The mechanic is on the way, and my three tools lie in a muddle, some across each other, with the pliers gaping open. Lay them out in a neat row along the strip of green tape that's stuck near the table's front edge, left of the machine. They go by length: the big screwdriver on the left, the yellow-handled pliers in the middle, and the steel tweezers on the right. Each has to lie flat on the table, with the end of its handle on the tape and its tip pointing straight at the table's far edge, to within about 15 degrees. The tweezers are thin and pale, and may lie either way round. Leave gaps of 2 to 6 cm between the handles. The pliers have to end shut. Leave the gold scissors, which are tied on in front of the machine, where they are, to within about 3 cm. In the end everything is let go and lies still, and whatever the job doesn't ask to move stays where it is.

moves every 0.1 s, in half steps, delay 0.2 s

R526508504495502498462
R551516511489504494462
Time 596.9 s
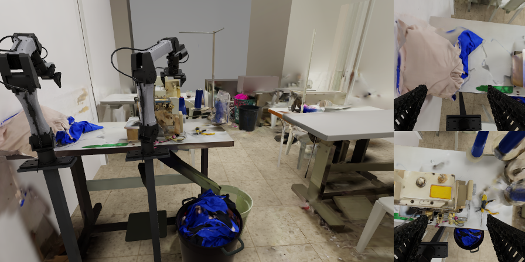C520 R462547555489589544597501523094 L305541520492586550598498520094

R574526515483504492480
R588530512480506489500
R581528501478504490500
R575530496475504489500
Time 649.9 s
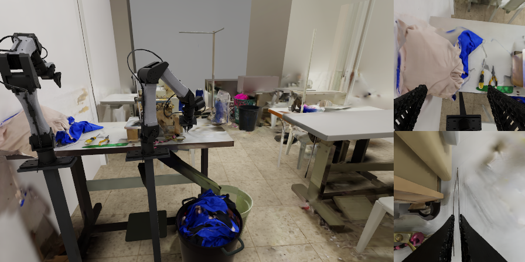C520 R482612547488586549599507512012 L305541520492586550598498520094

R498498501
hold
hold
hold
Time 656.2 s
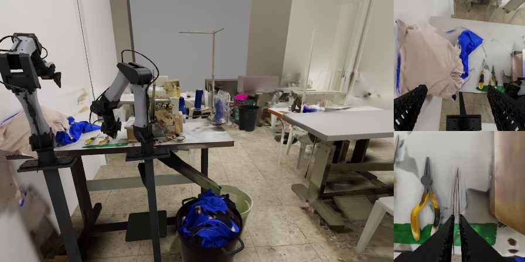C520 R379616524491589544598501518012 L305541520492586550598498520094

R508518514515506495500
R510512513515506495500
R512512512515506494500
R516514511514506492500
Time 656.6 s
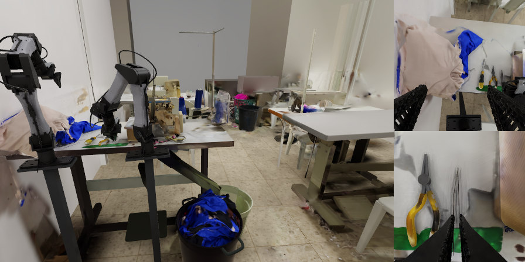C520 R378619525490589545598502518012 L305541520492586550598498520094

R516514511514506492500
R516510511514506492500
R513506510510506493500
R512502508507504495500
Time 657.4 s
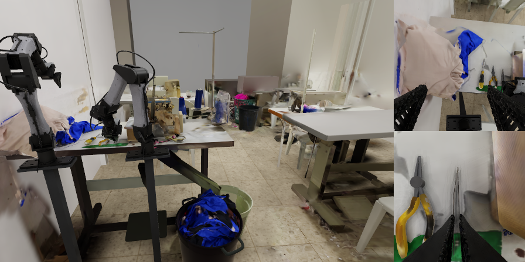C520 R380621526494586551599498515012 L305541520492586550598498520094

hold
hold
R498500501500500500516
R500500500500500500516
R499474498500500500510
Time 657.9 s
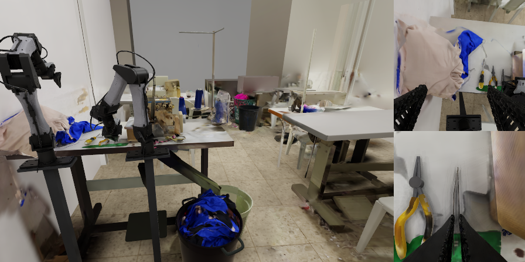C520 R380621526494586551599498515014 L305541520492586550598498520094

R498450496
R492416491
R479386487499498503500
R463368475496498502500
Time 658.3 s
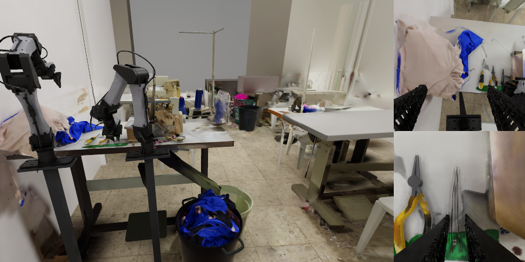C520 R380619526495586550599497515027 L305541520492586550598498520094

R459368461489498496500
R462378449484498489500
R471388445481498487500
R486418449481500482500
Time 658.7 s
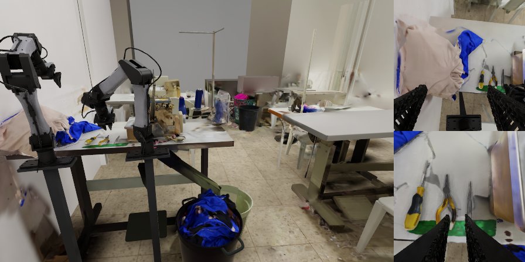C520 R370600524489586550598502518027 L305541520492586550598498520094

R498442451480500480500
R514472461483500481500
R519488470485500487500
R521496478487500490500
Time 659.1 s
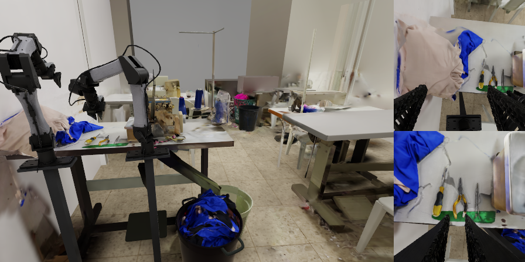C520 R363585519490587548598501519027 L305541520492586550598498520094

R512496482489500494500
R506494484489500496500
R504494483490500498500
R503494486490500498500
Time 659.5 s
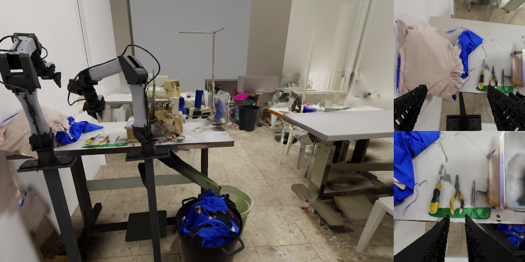C520 R365585517494589546598497518027 L305541520492586550598498520094

R502496490493498499500
R501500493
R501502497
hold
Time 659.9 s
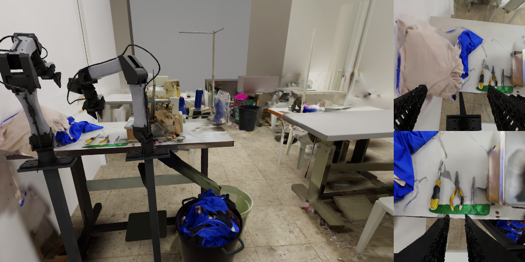C520 R365584516495590542598497518027 L305541520492586550598498520094

hold
hold
hold
hold
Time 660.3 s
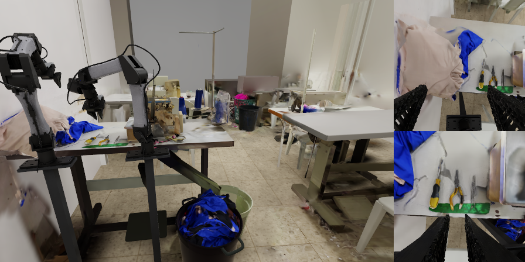C520 R366584515495591541598497518027 L305541520492586550598498520094

hold
hold
hold
hold
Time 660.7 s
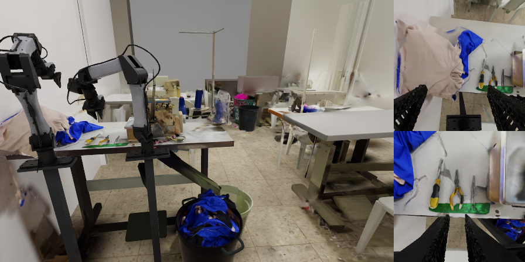C520 R366584515495591541598497518027 L305541520492586550598498520094

hold
hold
hold
hold
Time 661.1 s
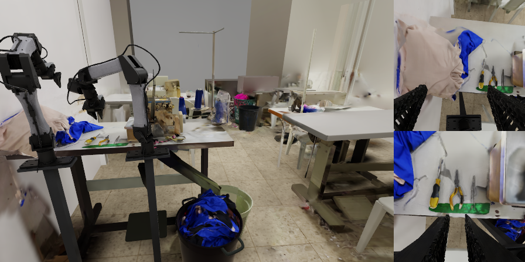C520 R366584515495591541598497518027 L305541520492586550598498520094

done
